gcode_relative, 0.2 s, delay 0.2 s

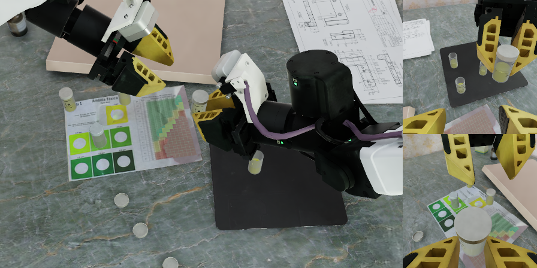R 302 -8 137, 42 83 -36, 89 -46 -2, 19. L 359 53 159, -23 -86 -45, -97 26 1, 43. Camera -112 2 711, 55 -1 -83, 0 -100 1

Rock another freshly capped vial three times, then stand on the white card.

T1 G91 G1 X0.0 Y0.0 Z0.0 A7.1 B15.6 C-5.5 S0.0
T2 G91 G1 X-14.4 Y18.5 Z3.5 A0.5 B-0.1 C4.1 S42.8
